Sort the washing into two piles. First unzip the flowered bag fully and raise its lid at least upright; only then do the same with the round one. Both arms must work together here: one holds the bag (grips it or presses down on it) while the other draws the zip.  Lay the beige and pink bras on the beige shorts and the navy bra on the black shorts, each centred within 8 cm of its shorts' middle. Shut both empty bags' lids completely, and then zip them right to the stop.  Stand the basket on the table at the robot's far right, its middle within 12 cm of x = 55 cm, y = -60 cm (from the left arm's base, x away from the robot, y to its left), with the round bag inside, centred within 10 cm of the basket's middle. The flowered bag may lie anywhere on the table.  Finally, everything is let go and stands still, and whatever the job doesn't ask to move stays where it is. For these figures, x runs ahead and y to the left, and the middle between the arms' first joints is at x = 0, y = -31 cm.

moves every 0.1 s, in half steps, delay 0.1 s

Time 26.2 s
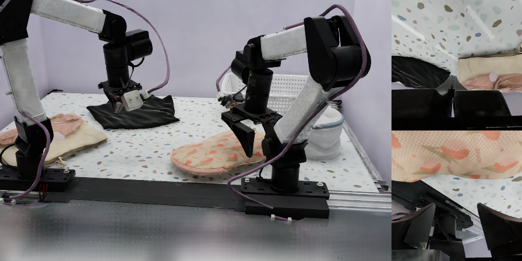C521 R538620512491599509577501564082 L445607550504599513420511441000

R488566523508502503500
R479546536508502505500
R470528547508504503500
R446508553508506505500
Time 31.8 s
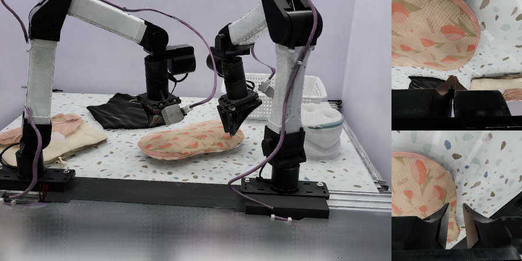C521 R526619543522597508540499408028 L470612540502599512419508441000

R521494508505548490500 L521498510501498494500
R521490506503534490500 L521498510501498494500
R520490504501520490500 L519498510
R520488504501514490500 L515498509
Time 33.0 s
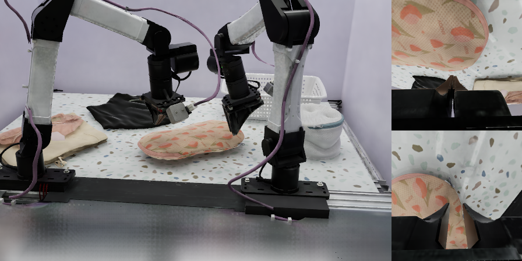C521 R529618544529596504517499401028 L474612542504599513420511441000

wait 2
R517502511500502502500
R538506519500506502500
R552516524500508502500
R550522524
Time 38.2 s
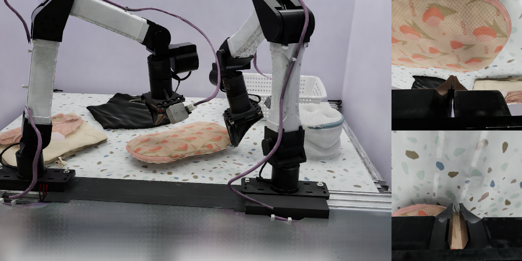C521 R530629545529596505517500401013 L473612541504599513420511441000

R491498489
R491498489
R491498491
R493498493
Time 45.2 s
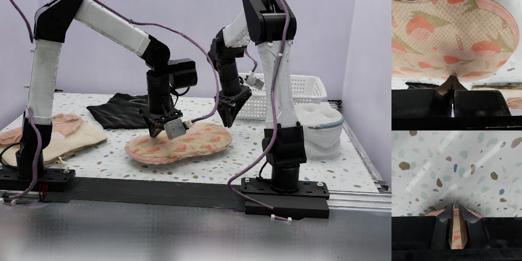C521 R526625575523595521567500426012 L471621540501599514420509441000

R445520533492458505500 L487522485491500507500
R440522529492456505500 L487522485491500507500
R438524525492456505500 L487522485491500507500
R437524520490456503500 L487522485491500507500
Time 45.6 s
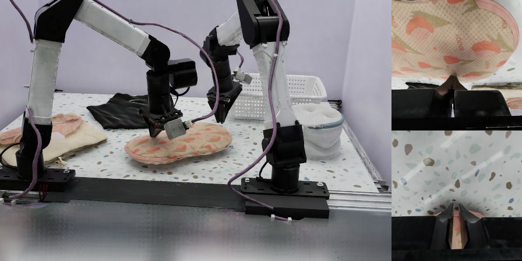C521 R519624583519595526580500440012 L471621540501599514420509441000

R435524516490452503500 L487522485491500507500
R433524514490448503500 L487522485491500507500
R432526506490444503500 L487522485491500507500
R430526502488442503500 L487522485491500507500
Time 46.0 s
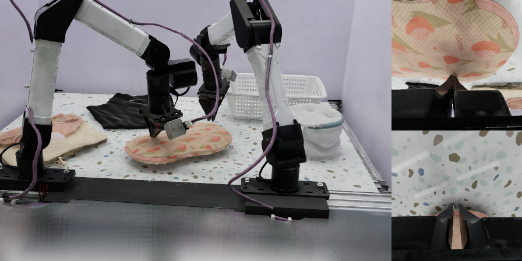C521 R511624587514595528591500458012 L471621540501599514420509441000

R429528496486440503500 L487522485491500507500
R429528494484438505500 L487522485491500507500
R431528486482438504500 L487522485491500507500
R430528480482438504500 L487522485491500507500
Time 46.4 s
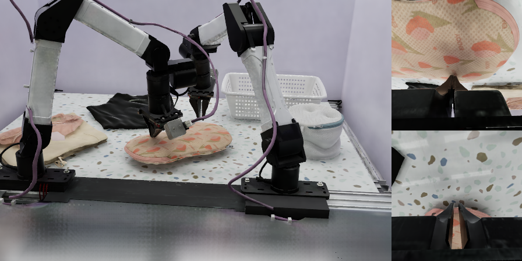C521 R503624588506596528598499482012 L471621540501599514420509441000

R429528474482442504500 L487522485491500507500
R431528468484444503500 L487522485491500507500
R433528464484450503500 L487522485491500507500
R434528462484454503500 L487522485491500507500
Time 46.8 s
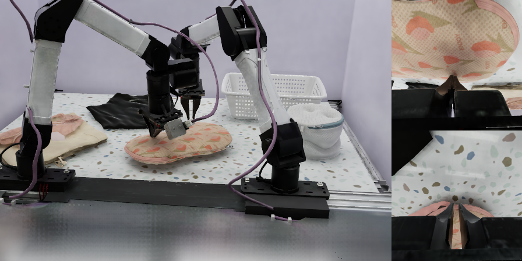C521 R495624587501597525600498505012 L471621540501599514420509441000

R434528462486458503500 L487522485491500507500
R436528461488462503500 L487522485491500507500
R440530461490464503500 L487522485491500507500
R447528466490470503500 L487522485491500507500
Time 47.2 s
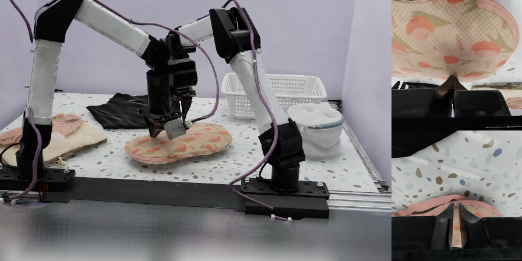C521 R487624582497597522597498524012 L471621540501599514420509441000

R451528472492474505500 L487522485491500507500
R464528481492482505500 L487522485491500507500
R468528483492484505500 L487522485491500507500
R468528483492484505500 L487522485491500507500
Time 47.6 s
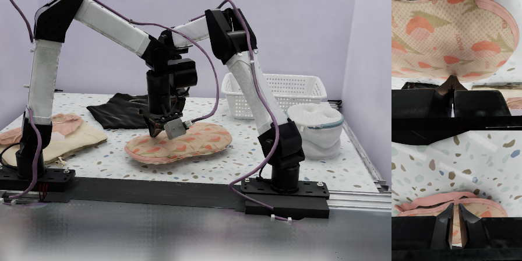C521 R481624578495598521593497536012 L471621540501599514420509441000

R466528481492484505500 L487522485491500507500
R462528479492484505500 L487522485491500507500
R462528479492484505500 L487522485491500507500
R464528483492486505500 L487522485491500507500
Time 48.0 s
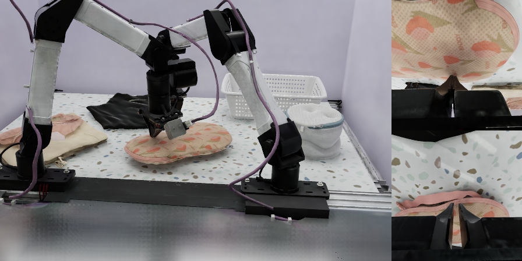C521 R479624577494598520592497540012 L471621540501599514420509441000

R473528486492488505500 L487522485491500507500
R477528488492490505500 L487522485491500507500
R481528490492492505500 L487522485491500507500
R481528490492494505500 L487522485491500507500
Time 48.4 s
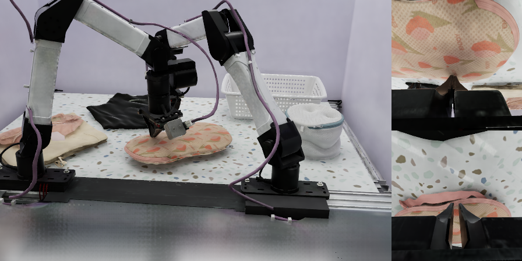C521 R478624576493598520590497543012 L471621540501599514420509441000

R481528490492494505500 L487522485491500507500
R481528490492494505500 L487522485491500507500
R483526491494494505500 L487522485491500507500
R486518495496496504500 L487522485491500507500
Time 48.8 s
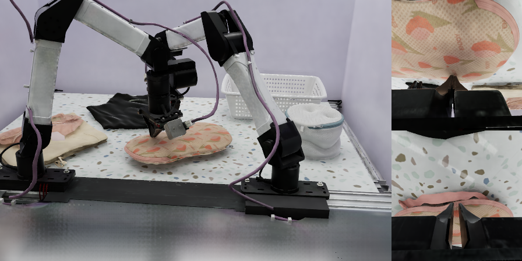C521 R477626575493598518590498544012 L471621540501599514420509441000

R490506501 L487522485491500507500
R494502505 L487522485491500507500
L487522485491500507500
L487522485491500507500
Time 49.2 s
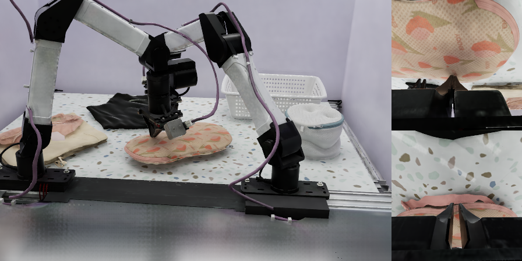C521 R475628574490598516589501546012 L471621540501599514420509441000

L487522485491500507500
R504502500 L487522485491500507500
R504502500 L487522485491500507500
L487522485491500507500
L487522485491500507500
R504502498 L487522485491500507500
L487522485491500507500
L487522485491500507500
R502500500500500498515 L487522485491500507500
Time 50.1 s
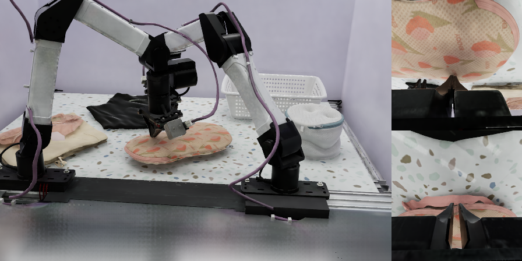C521 R475628575490598517589501546012 L471621540501599514420509441000

R500498500500500500515 L487522485491500507500
R500498500500500500512 L487522485491500507500
R500498498 L487522485491500507500
R498472502 L487522485491500507500
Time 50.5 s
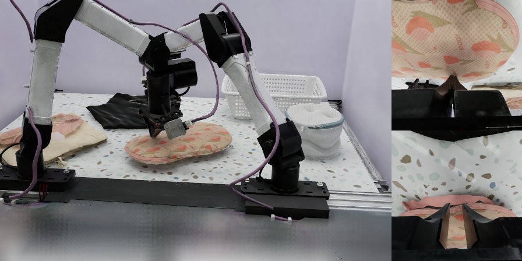C521 R475628575490598517589501546026 L471621540501599514420509441000

R496444504 L487522485491500507500
R506424503500510500500 L487522485491500507500
R516414503502520500500 L487522485491500507500
R541440490500536498500 L487522485491500507500
R559456483500550496500 L487522485491500507500
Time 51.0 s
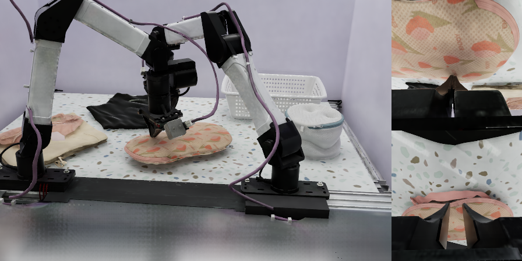C521 R474621576490598517590502544026 L471621540501599514420509441000

R569456484504558498500 L487522485491500507500
R573454490508564499500 L487522485491500507500
R570452496512564501500 L487522485491500507500
R562456499514566501500 L487522485491500507500
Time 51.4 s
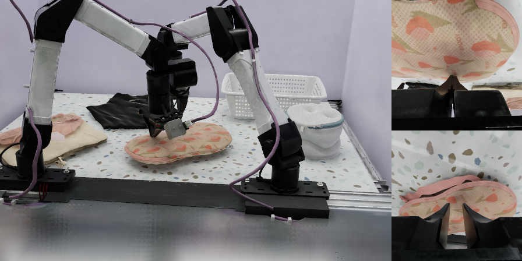C521 R484621571498599515598499521026 L471621540501599514420509441000

R560460501516564501500 L487522485491500507500
R560464501516566501500 L487522485491500507500
R562466499516566501500 L487522485491500507500
R562466501516566501500 L487522485491500507500
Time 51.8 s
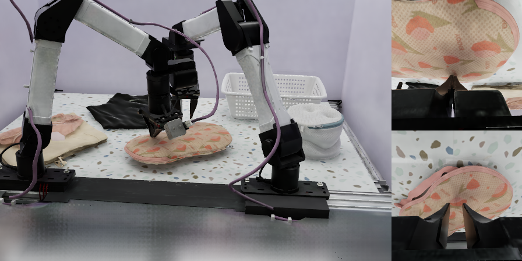C521 R493620569505599516600496493026 L471621540501599514420509441000

R562466499516566499500 L487522485491500507500
R562468497516566499500 L487522485491500507500
R561472491514566499500 L487522485491500507500
R563474484514564499500 L487522485491500507500
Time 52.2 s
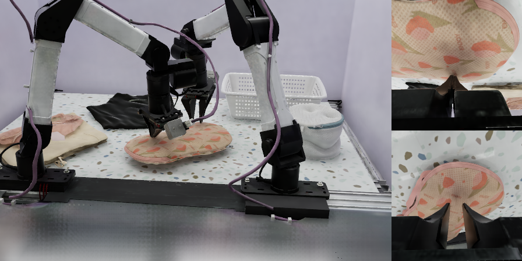C521 R500619568510598516595496469026 L471621540501599514420509441000

R561474481514564497500 L487522485491500507500
R558474477514564497500 L487522485491500507500
R556476473514566497500 L487522485491500507500
R557480465514566495500 L487522485491500507500
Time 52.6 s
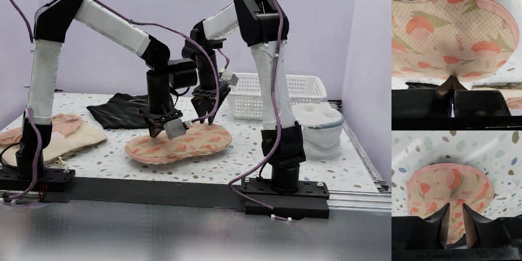C521 R508619564515598514582495444026 L471621540501599514420509441000

R559482461512566495500 L487522485491500507500
R559482459511566493500 L487522485491500507500
R558484457509566493500 L487522485491500507500
R560484453509566493500 L487522485491500507500
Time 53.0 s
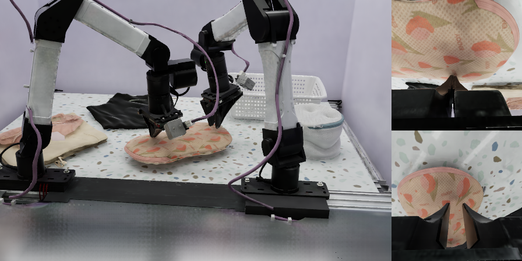C521 R515619558520597512563497423026 L471621540501599514420509441000

R558486453507564493500 L487522485491500507500
R556486455505558492500 L487522485491500507500
R549486462505550492500 L487522485491500507500
R540488472503536492500 L487522485491500507500
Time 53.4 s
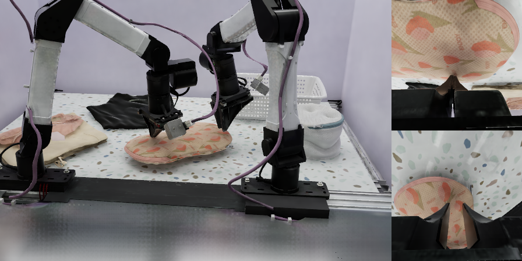C521 R522619551523597508537499407026 L471621540501599514420509441000

R536488473503530492500 L487522485491500507500
R534488475503526492500 L487522485491500507500
R536488473501524492500 L486522483491500507500
R538488473501524492500 L487522485491500507500
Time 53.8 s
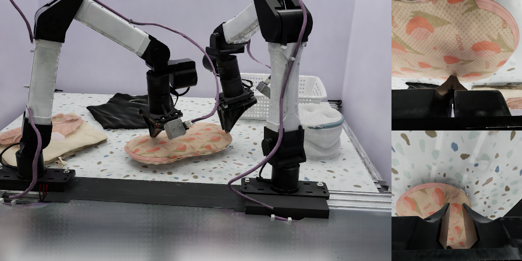C521 R524619549524597506525499403026 L471621540501599514420509441000

R538488475501524492500 L487522485491500507500
R536490471501524492500 L487522485491500507500
R532488473499520492500 L487522485491500507500
R528488479499514492500 L487522485491500507500
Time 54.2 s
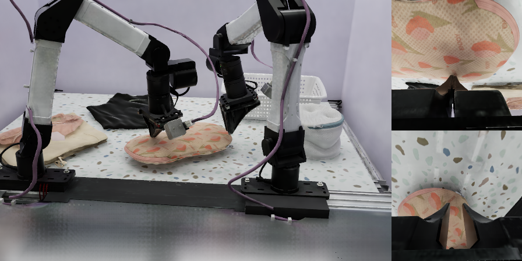C521 R526619547525597504516500401027 L471621540501599514420509441000

R525488484499510492500 L487522485491500507500
R523488484499506492500 L487522485491500507500
R523488484499506492500 L487522485491500507500
R523488484499504492500 L487522485491500507500
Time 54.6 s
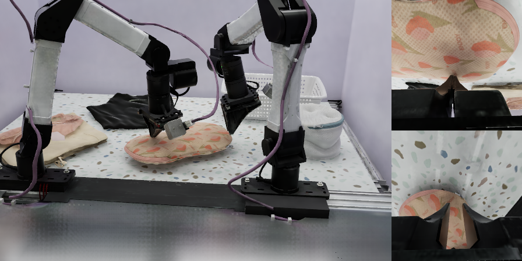C521 R527619546525597503513500401027 L471621540501599514420509441000

R521490486499504492500 L487522485491500507500
R515494491499502494500 L487522485491500507500
R509500493 L487522485491500507500
R504502498 L487522485491500507500
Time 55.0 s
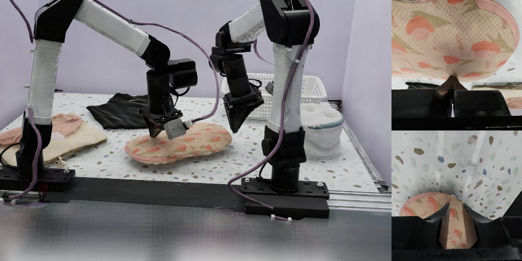C521 R529617545528596503511500401027 L471621540501599514420509441000

L487522485491500507500
L487522485491500507500
R496500504 L487522485491500507500
R496500502 L487522485491500507500
R496500502 L487522485491500507500
R496500502 L487522485491500507500
R496500502 L487522485491500507500
R496500502 L487522485491500507500
R496500502 L487522485491500507500
R498518502500506502500 L487522485491500507500
R498534500500510502500 L487522485491500507500
R498542500500512502500 L487522485491500507500
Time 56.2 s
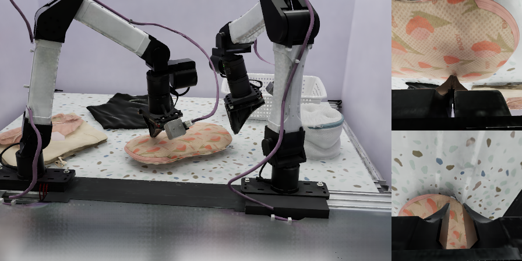C521 R530618544529596503510500401027 L471621540501599514420509441000

R498546498498510502500 L487522485491500507500
R496542502498508502500 L487522485491500507500
R494540503498508502500 L487522485491500507500
R494536503498506502500 L487522485491500507500
